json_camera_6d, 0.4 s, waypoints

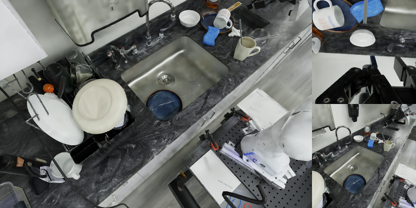R 430 -443 752, -49 -12 86, -71 63 -31, 34. Camera 774, 0 -45 -89
{"arm": {"position": [0.430, -0.443, 0.752], "rotation": [0.507, 0.768, 0.391, -0.711, 0.629, -0.315], "gripper": 0.034}}

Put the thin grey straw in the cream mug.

{"arm": {"position": [0.430, -0.441, 0.752], "rotation": [0.507, 0.770, 0.387, -0.710, 0.628, -0.319], "gripper": 0.034}}
